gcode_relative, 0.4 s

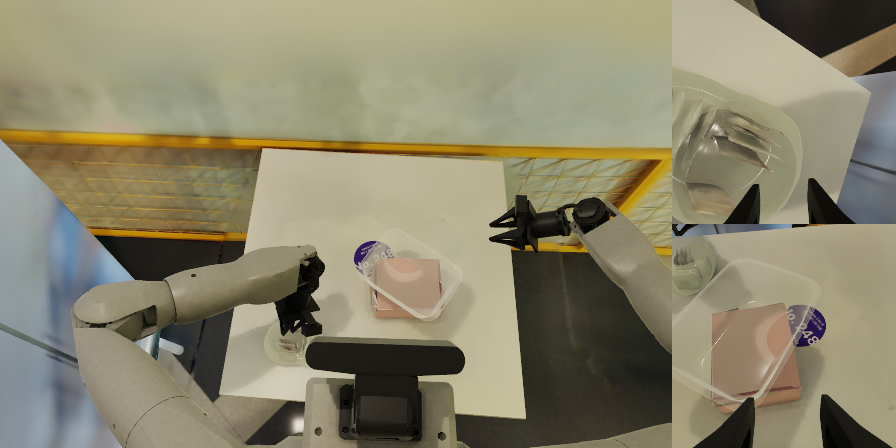R 564 -301 312, 9 83 -54, 99 -14 -3, 34. L 366 191 136, -52 27 -81, -32 82 47, 25. Camera 10 39 1391, 46 3 -89, 3 -100 -2

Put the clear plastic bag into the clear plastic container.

T1 G91 G1 X1.8 Y-3.1 Z3.9 A0.6 B-0.6 C2.3 S35.7
T2 G91 G1 X-1.4 Y10.0 Z-6.3 A1.1 B-0.1 C-1.4 S24.4
